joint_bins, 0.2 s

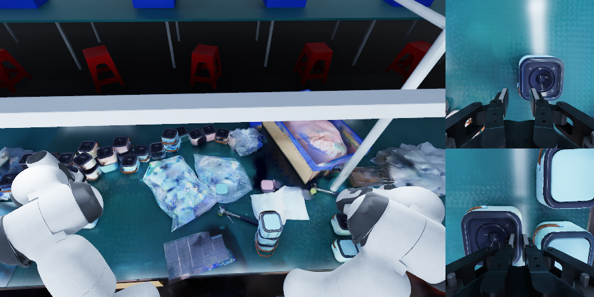R joints -32 4 -13 -149 3 153 -1, 306 -616 98, 0 1 -100, -100 3 0, 9. L joints 21 22 16 -115 -9 136 92, 483 660 139, 0 -1 -100, -100 8 0, 30. Camera -61 11 1114, 65 -4 -76, -5 -100 1

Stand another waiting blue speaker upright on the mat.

128 128 128 128 129 129 127 0 128 128 128 128 128 128 128 90
